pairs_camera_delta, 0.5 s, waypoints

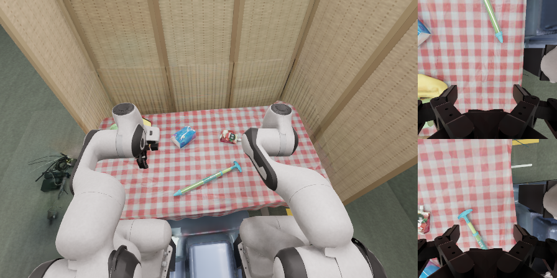R 234 85 997, -3 57 82, 0 82 -57, 85. L -279 85 971, -1 56 83, 8 83 -56, 85. Camera 1164, 2 -57 -82

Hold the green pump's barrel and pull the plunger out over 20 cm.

R: position x=-17 y=+6 z=+38 rotation rx=+0.0 ry=-2.6 rz=-3.9 | L: position x=+25 y=+35 z=+39 rotation rx=+0.0 ry=-2.3 rz=-3.4
